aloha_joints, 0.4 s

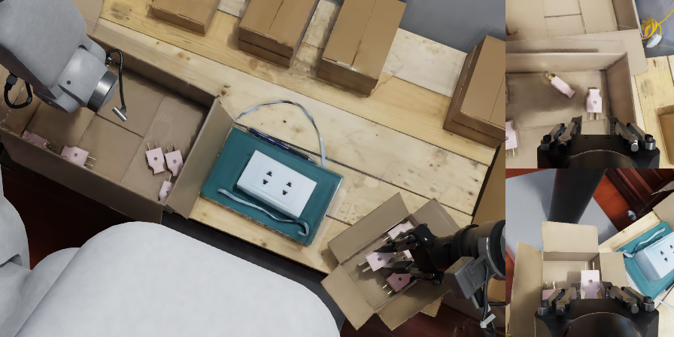R joints 48 30 -131 107 -8 31 -17, 257 -215 76, -20 49 -85, 55 77 32, 27. L joints 123 71 -27 -119 114 -20 13, 355 341 73, 25 20 -95, 97 -14 22, 34. Camera 95 -55 1256, 18 8 -98, 39 -92 0
[2.150, 1.235, -0.477, -2.080, 1.990, -0.342, 0.234, 0.39, 0.841, 0.531, -2.292, 1.862, -0.139, 0.537, -0.302, 0.30]

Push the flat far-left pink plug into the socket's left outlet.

[2.249, 1.225, -0.494, -1.996, 2.020, -0.341, 0.249, 0.39, 0.715, 0.590, -2.250, 1.814, -0.164, 0.492, -0.229, 0.00]
